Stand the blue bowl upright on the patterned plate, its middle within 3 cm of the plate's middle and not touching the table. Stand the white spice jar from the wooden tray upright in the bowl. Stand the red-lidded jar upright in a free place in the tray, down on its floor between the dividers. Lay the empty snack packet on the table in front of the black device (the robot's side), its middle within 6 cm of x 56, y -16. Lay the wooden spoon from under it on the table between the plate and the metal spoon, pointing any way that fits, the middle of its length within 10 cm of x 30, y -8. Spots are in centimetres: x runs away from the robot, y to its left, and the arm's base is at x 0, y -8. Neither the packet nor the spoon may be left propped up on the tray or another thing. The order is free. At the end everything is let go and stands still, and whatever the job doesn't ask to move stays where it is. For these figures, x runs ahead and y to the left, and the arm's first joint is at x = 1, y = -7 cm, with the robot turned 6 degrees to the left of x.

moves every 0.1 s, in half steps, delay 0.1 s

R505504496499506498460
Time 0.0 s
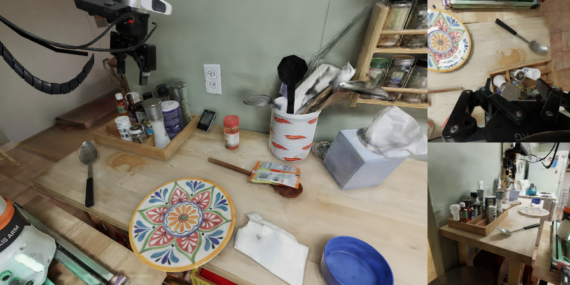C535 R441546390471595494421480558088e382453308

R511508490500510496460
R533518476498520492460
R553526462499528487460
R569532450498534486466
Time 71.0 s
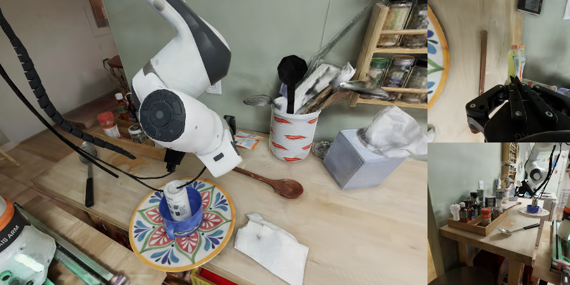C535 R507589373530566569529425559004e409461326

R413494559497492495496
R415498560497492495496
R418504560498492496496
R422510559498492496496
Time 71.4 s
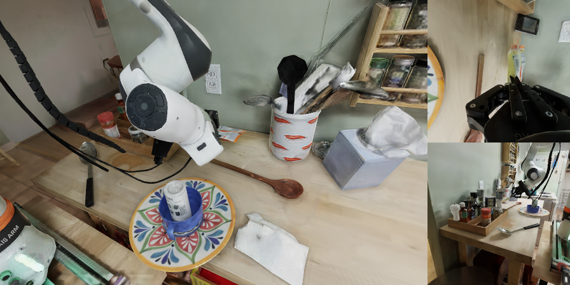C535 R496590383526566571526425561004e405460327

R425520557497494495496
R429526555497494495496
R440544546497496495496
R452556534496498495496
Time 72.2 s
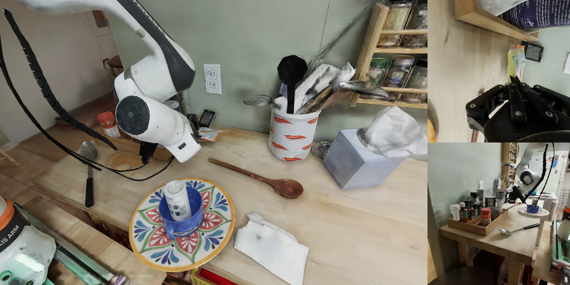C535 R481600397523566572522425562004e406462334

R503534501
R504530503
R504524503
R504522503
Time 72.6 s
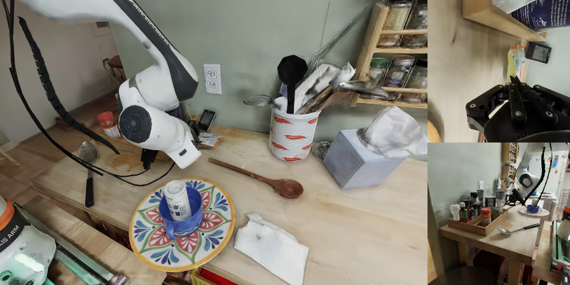C535 R480605397523566571522425563004e408464337

R503518501
R503518501
R502518499
R501518497
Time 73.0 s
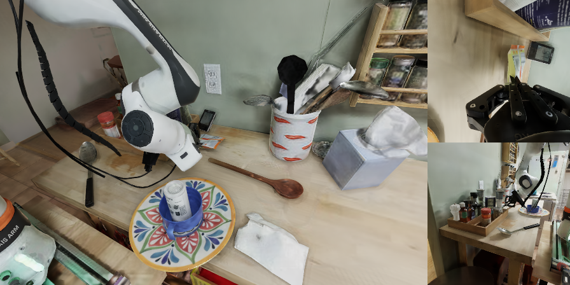C535 R481607398523566572521425562004e410465339

R500518496
R499516494499502498524
R501516493499502498524
R501516493499502498523
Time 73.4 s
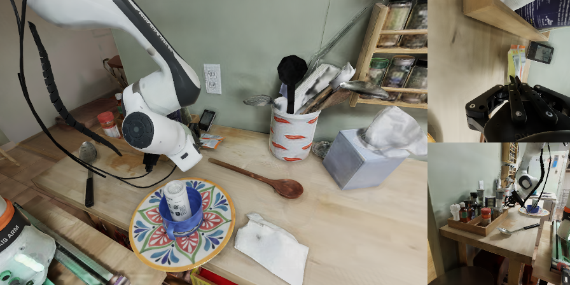C535 R481608398523566572521424562010e410466339

R502512495499502498513
R503506496
hold
R503496501
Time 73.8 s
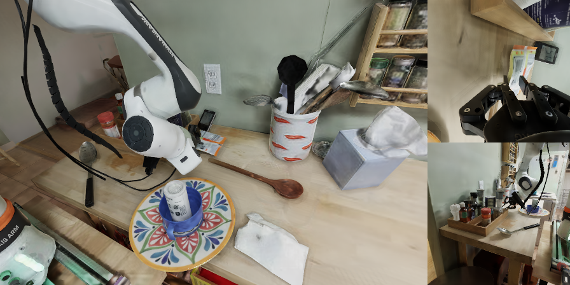C535 R481610397523566571521425563028e411467340

R501494502
R498496501
R496496502
R496496502
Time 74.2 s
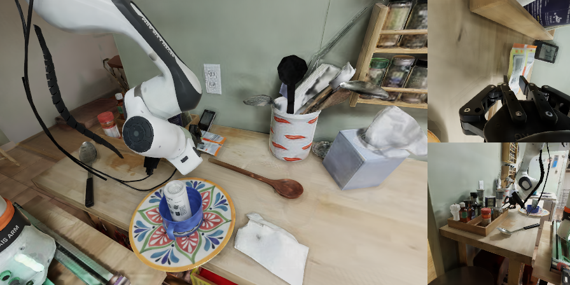C535 R481610397524566571521425562028e411467340

R498496501
R497496499
R499496498
R499496498
R496488491
R492482484
R487470468
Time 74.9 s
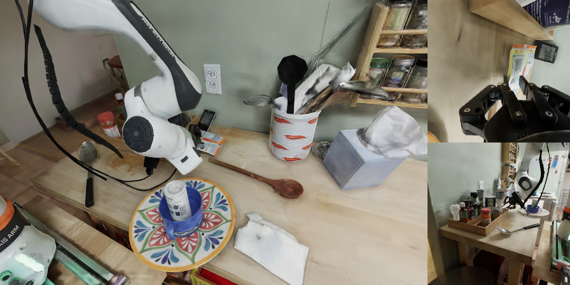C535 R481610397524566571521425562028e411466340

R480460457
R465458468500500509500
R453460484500500520500
R441472515498504534500
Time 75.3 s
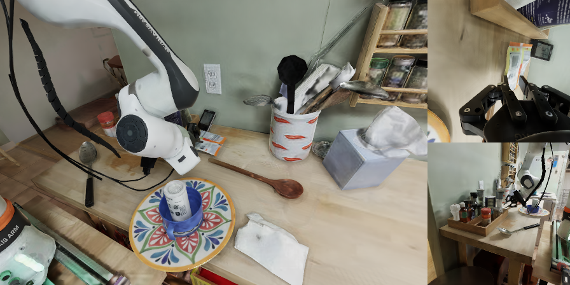C535 R480606394524565572522424561028e409464336

R431484537497506546500
R428500545492506548500
R429514542488504545500
R459524506485504543500
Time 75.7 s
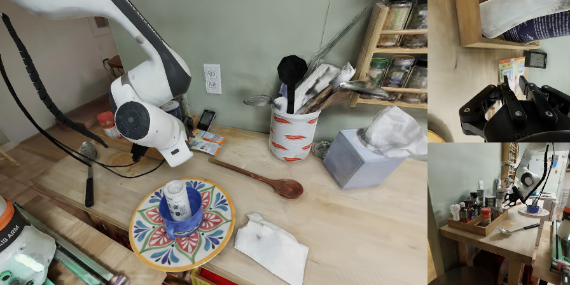C535 R472603399513567573537428559028e406462334

R490528474481504540500
R525528444475504536500
R547526430471504533500
R561524427465504530500
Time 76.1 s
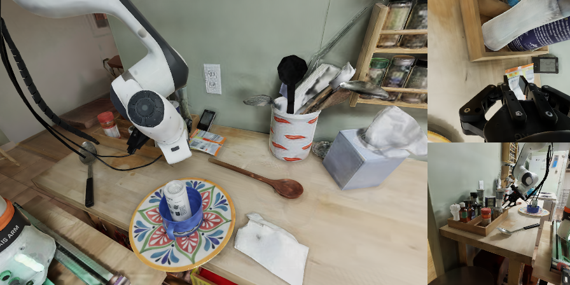C535 R469605397501574568548440564028e406462334

R567520431461504525500
R570518443456504519500
R576516449450504512500
R577514457446504503505
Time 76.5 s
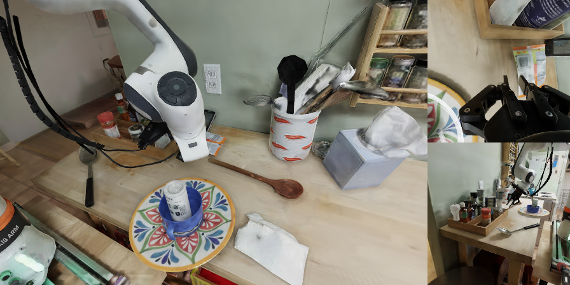C535 R478605386493584554553457573028e408463334

R582512464442506494505
R580512473443506487500
R580510482443508482500
R578508488444508480500
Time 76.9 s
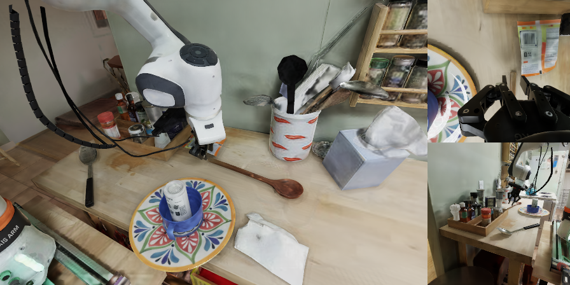C535 R489604380495595532553476582033e409464336

R576508489448510478500
R563508493460508481500
R557508493467508480500
R553508491470508483500
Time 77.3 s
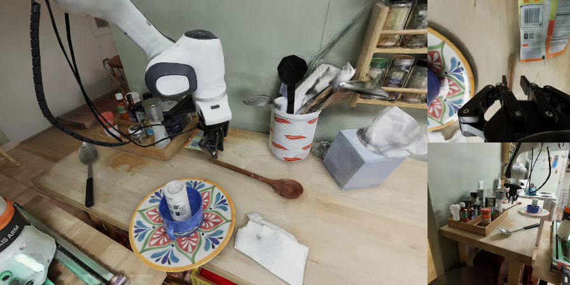C535 R497604379504599511553489584033e408466342

R549506491472508482500
R546504494474506483500
R540502497478506486500
R534504493478504486500
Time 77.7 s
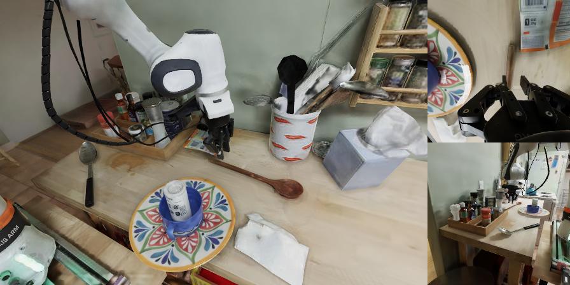C535 R502604378509600500554494584033e408468347

R532504487478504486500
R528506485478504486500
R524504489482504486500
R522502494486504489500
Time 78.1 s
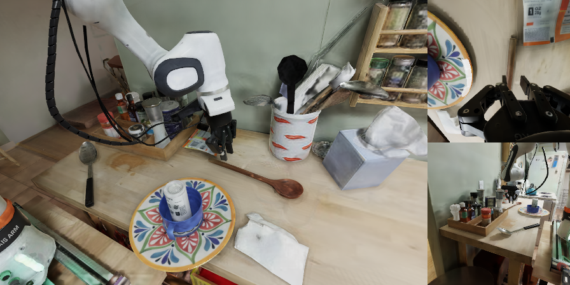C535 R504605376513599493555499584033e407470350

R519500498491504491500
R518498500492502493500
R518496500492502493500
R516496501492502493500
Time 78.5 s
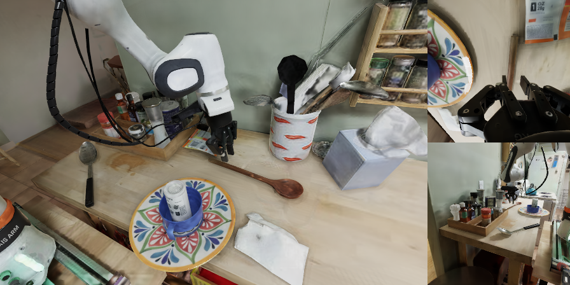C535 R505605375514599491555500583033e406471352

R512498503495502494500
R508502503
R504502500
hold
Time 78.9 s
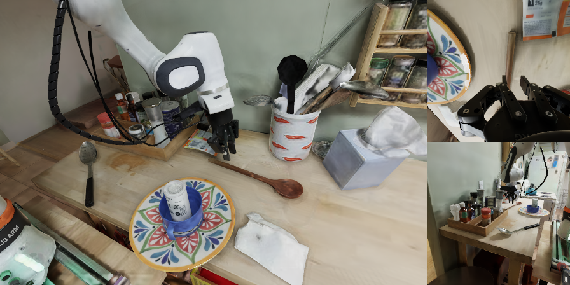C535 R506605376517598488556500583033e406472353

hold
hold
hold
hold
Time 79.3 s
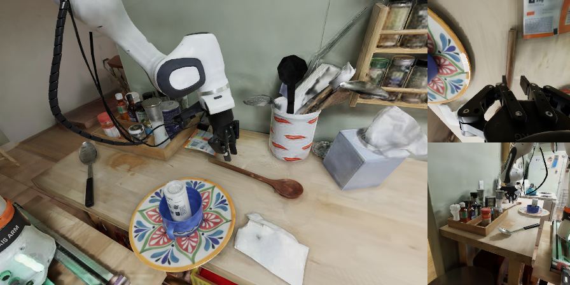C535 R507605375518598488556500583033e406472354

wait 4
R500514500
R502530499
R505548496
R509564491
R509564491
R512558492
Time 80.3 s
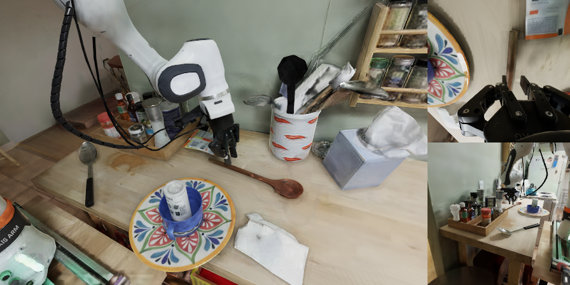C535 R507610375518598487557500582033e408474355

R512546497
R512536501
R511526504
R509520505
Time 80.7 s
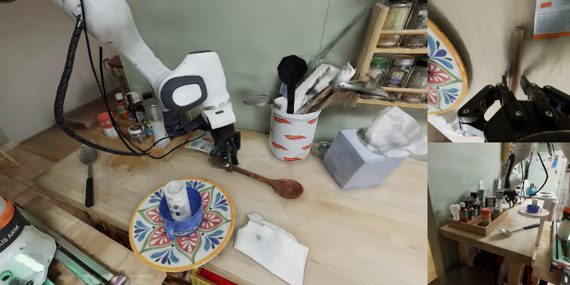C535 R507615374518597487557501582033e410477357

R506516504504498503467
R506514504504498503467
R505512502504496503470
R505512502504496503480
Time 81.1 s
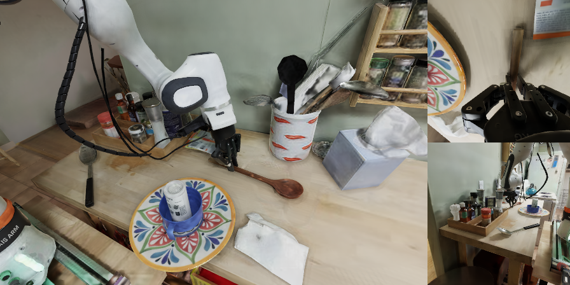C535 R508616374518598487557500582017e411478358

R505512502501498502484
R503512501500498500484
R498500501498498501484
R495488503
